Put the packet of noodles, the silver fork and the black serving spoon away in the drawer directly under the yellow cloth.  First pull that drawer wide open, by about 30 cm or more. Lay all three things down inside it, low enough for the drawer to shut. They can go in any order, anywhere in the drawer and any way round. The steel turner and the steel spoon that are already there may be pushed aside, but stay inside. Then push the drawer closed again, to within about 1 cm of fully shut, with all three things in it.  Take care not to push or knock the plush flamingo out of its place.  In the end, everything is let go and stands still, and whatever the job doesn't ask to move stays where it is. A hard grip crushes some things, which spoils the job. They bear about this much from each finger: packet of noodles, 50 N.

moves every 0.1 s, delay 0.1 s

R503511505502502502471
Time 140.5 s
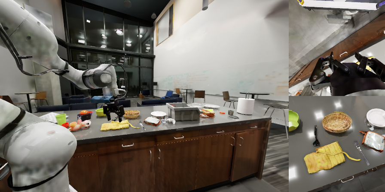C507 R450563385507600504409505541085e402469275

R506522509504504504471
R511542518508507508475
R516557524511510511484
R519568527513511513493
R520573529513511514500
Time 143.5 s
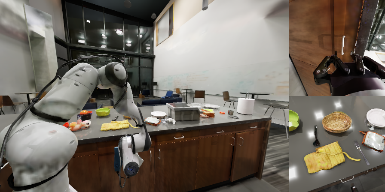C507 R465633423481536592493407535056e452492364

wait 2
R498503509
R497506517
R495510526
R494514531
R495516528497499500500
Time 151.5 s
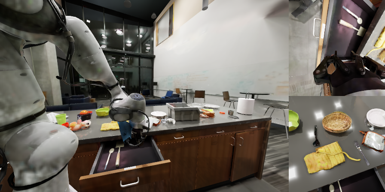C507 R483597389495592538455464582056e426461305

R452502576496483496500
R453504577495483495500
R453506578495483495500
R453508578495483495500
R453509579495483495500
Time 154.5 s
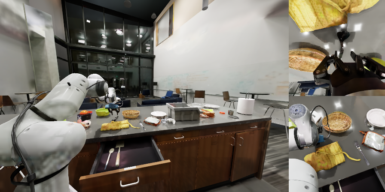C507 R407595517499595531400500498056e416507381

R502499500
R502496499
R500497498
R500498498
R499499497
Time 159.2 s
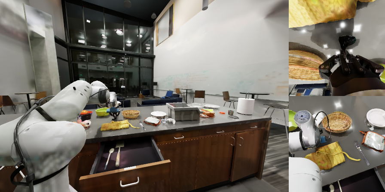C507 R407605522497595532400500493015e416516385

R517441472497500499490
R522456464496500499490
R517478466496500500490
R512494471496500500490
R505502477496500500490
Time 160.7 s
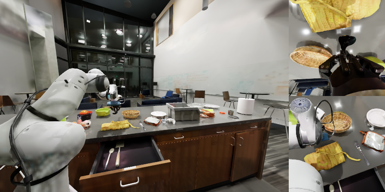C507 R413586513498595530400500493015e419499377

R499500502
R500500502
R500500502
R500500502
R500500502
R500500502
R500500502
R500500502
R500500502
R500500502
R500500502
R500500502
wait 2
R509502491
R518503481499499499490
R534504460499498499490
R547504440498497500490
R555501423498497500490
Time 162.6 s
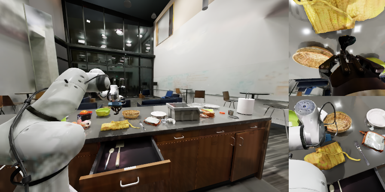C507 R418588511498595531400500492015e421497375

R558498411497496500490
R556496405497496500490
R553497402498496500490
R551497403498496500490
R550499404498496499490
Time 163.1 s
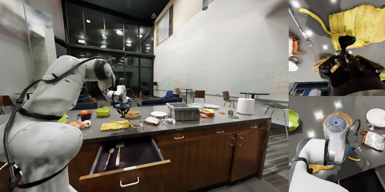C507 R442590488496596529401500488015e429482362

R550499405498496499490
R550499407499496499490
R550499409499496499490
R550498410499496499490
R549498412499496499490
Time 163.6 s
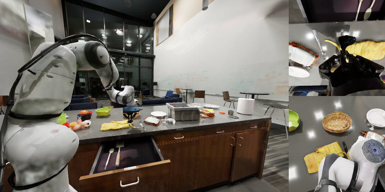C507 R464591460495596526401500484015e434472346

R549498413499496499490
R550498414499497499490
R550499415499497499490
R549499415499496500490
R547499416499496500490
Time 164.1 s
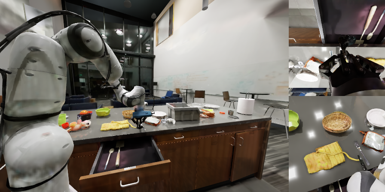C507 R487592432496597525402501480015e436467334

R542504423499496501490
R537509429499497501490
R524527448500497502490
R513543463501498502490
R502564483502498502490
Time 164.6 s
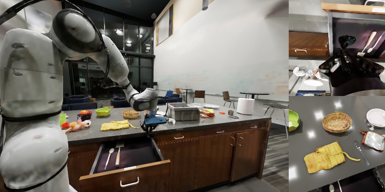C507 R505597408494597525403501476015e439466329

R498582496502499501490
R496588503502499500490
R497588506
R501570507501500500490
R504553507e539533522
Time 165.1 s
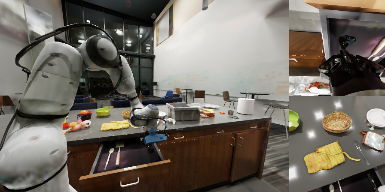C507 R504621406492596528403500474015e449474341

R506534505e530523510
R506521504502501500490
R506511501
R504506500
R502503499501500499515
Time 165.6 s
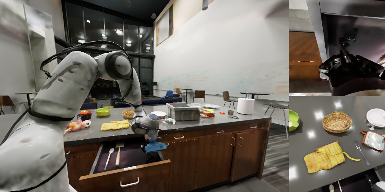C507 R504637408491595529403499475015e461483347

R501501499501500499515
R500500498501500499515
R501500497500500499507
R501500497
R501500496
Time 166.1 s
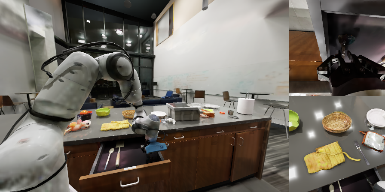C507 R505637409491595530403499474030e462484347

R500500497
R500500497
R499500497
R499500497
R498500497
R498500498
R498500498
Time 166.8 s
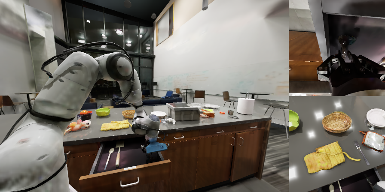C507 R505637409492595530403500475030e462484347

hold
hold
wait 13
R500484499
R500470499
R500442497
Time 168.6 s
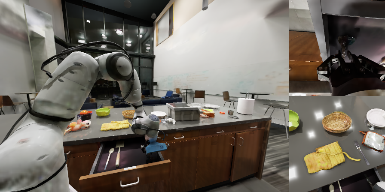C507 R505636408492595530403500474030e460482345

R498420495
R495405495
R492398495
R486410507497502501526
R483425519496503501526
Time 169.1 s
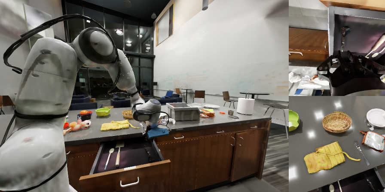C507 R507608410493595531404502473032e447470335

R477452544494503501523
R475473564492503501514
R477490582491503500505
R480500592490503500500
R484507598490503500500
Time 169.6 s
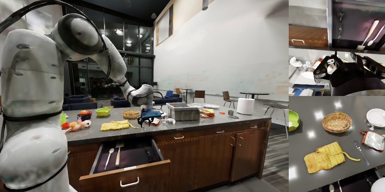C507 R498588428495596527404502473056e438466331

R488511600490504500500
R494519599491504500500
R499526597492504500500
R506530579493503500500
R511532561494503499500
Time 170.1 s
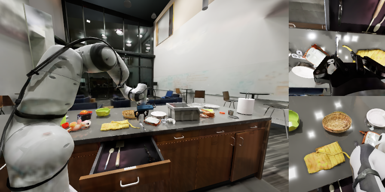C507 R489588460495598521404500474056e443476349

R513526538495503499500
R513519522496503499500
R511512511496503498500
R508508506496503498500
R506507504496503498500
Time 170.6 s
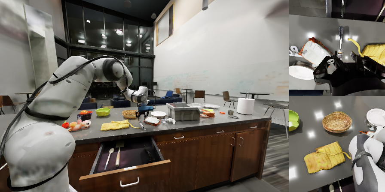C507 R491594472494598520403499474056e447485359

R505508503496503498500
R504508504496502499500
R503507503
R502504503
R502501502
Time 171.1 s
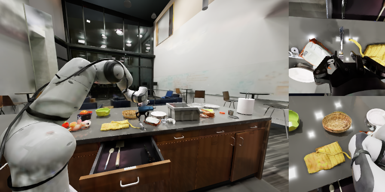C507 R492596473496599517403500476056e447487361

hold
R500498499
R499498498
R499499498
R499499498
R499499498
R499499498
R499499498
R499499498
R499499498
R499499498
R499499498
R499499498
R499499498
R499499498
R498508499501499500500
R498518501501497500500
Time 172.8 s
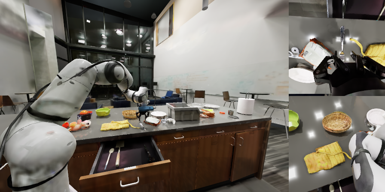C507 R492596473496599516403500477056e447488362

R497529503501496500500
R498536508501495499500
R499536511502495499500
R501533513502495499500
R502525513503496499500
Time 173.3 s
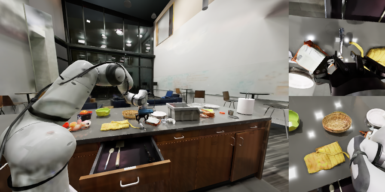C507 R491604472495599514403498474056e448490364

R503518513503497499500
R504511513503497499500
R504507513503498499500
R504506513503498499460
R504505513503498499460
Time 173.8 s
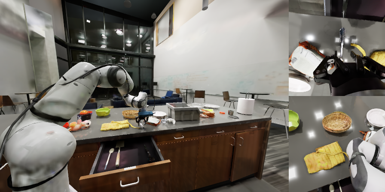C507 R490608472495599514404499472054e448492365

R504506512503498499460
R504506512503498499460
R503506511502499500466
R502505508501499500475
R502503506501500500485
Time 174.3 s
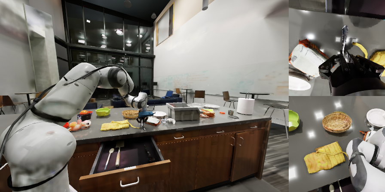C507 R491609473495599516404500471016e449493366

R501499502500500500491
R501499501500500501491
R500499500500500501491
hold
hold
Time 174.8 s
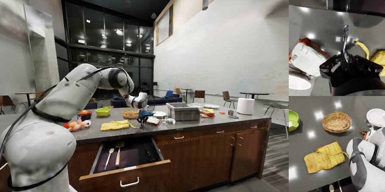C507 R491609475496599516404501471009e449494367

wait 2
R499486498
R499472497
R500456487
R501443477
R501448469
R500458463
R496475466
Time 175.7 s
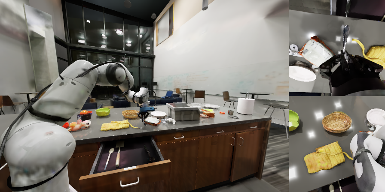C507 R494596474496598518404501471009e448489363

R492488473
R490495480
R490497485
R491497488
R493495490
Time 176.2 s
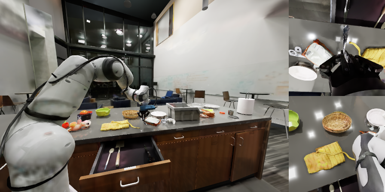C507 R494592468495599517404500471009e447484358

R495495493
R498497496
hold
hold
R502502502
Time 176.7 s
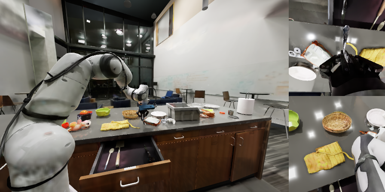C507 R492591466494598516404499471009e446482356

R502502502
R502501503
R502501503
R502501503
R502501503
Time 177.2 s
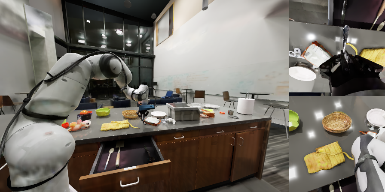C507 R492591466495599516404499471009e446482356

R501501503
R501501503
R501501503
R501501503
R501501503
R501501503
R501501502
R501501502
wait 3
R501500487
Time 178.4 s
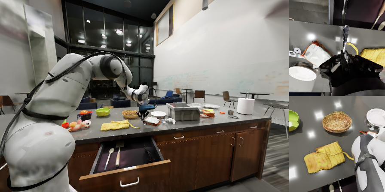C507 R493591466495599516404500471009e446483357

R502501474500501500491
R503503447500503500491
R503503422500504500491
R502501403500505500491
R499498392500505500491
R496496388500505500491
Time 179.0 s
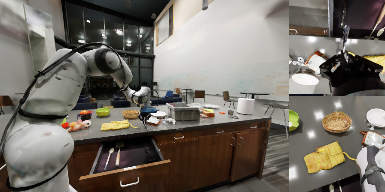C507 R497595450495598517403500475009e445477349

R493496388500505499491
R492501395500505499491
R490506402500504499491
R489523423500503499491
R488537442
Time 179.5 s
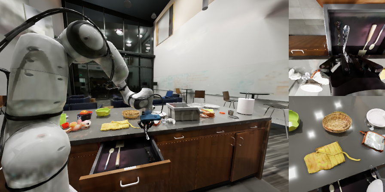C507 R500598416496599516402499482009e440467334

R488558467
R488573485500500500491
R491581497
R493583504
R496569506
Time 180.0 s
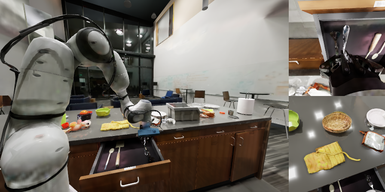C507 R497619406497598517401500484009e444471339

R499553508
R501534508
R501521507
R501510505
R499505504
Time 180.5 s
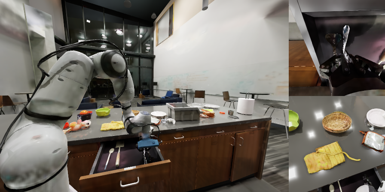C507 R496637408497599515401500483009e454481350

R498501502502500500515
R497499501501500500515
R497499500501500500514
R497499500501500501506
R497499500
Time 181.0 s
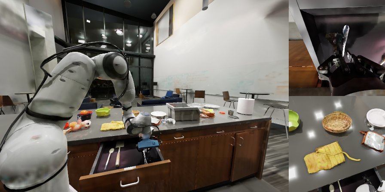C507 R497638409498599516401500484024e455483351

R497499499
R498499499
R498499498
R498499498
R498499498
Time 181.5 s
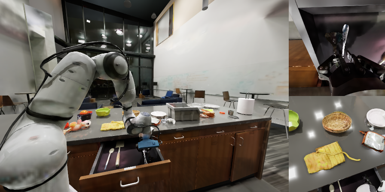C507 R496638409497598517401500484024e456482350

R498499498
R499499498
R499499498
hold
hold
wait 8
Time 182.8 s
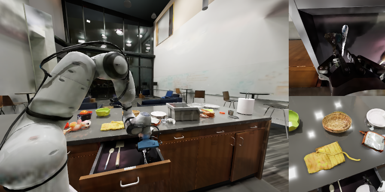C507 R496638409497598517401500484024e455482350

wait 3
R500487500
R500473499
R500446498
R499423495
R498406494
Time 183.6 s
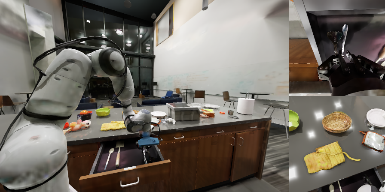C507 R497631409497598518401500483024e452478346

R496399493499500500500
R497408501499497499476
R500421511499495497476
R507445533499489494480
R515465554500483492489
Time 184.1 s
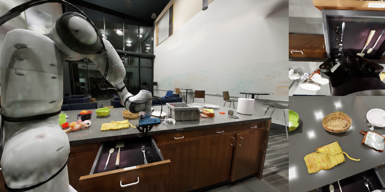C507 R498599411497598520402502478011e437465329

R523483574500479491500
R529496587501475490500
R534506595501472489500
R537511599500471489500
R539512601501471488500
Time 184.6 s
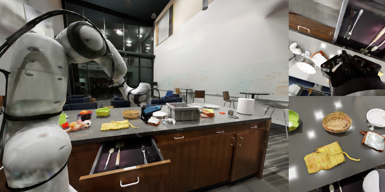C507 R503586437504596527414517451000e439468336

R539511602501471488500
R538512602501471488500
R537513603501471488500
R534518600501473488500
R531523597502474489500
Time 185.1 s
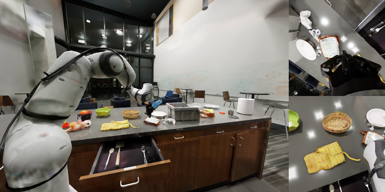C507 R512584471507594534441531426000e450483354

R526525579501480491500
R522524562500485493500
R518521540499491495500
R514516525498495496500
R510513514498498497500
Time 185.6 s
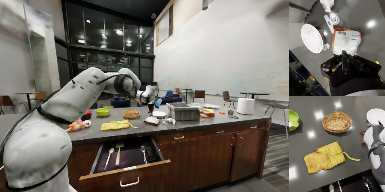C507 R518588493507592539461538416000e457500367

R508511508498499498500
R506511505497499498500
R505512504497499498500
R505510505
R504506505
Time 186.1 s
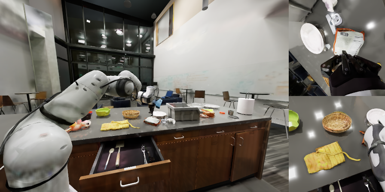C507 R519590495507592537464537415000e458504369

R503501504
R502497502
R501496500
R500497499
R500499498
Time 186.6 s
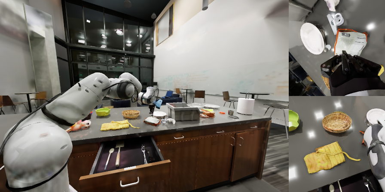C507 R520591496508592537464538414000e459507370

R499500497
R499500497
R499500497
R499500497
R499500497
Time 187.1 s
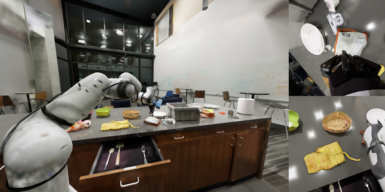C507 R520591496508592537463538415000e458507370

R499500497
R499500497
R499500498
R499499498
R499498498
R499498498
R499498499
hold
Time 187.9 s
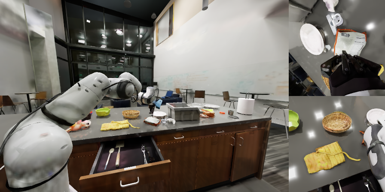C507 R520591496508593537463537415000e458507370

hold
hold
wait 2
R503510503
R504519505
R505527507
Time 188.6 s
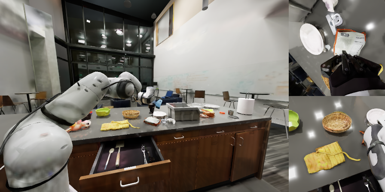C507 R520592495508593536463537414000e458506370

R505533509
R505533510
R505530510
R505520511
R505512511
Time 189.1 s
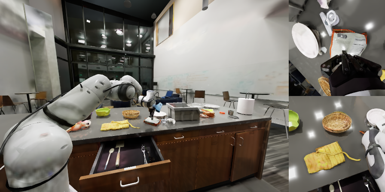C507 R520600495508593535463536414000e459510371

R503510502
R501510495
R498510483
R495510469
R492510457
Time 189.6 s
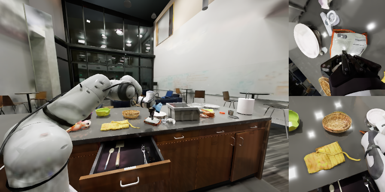C507 R520601494510592538463538416000e459508370

R490510449
R486510445498498502500
R483510445499498503500
R481510446499497503500
R480510446499497503500
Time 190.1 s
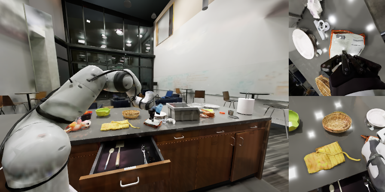C507 R520601480512592538462539416000e458496363

R480510447499497503500
R480509449499497503500
R482509457499497503500
R485509466499497502500
R488498479500497502500
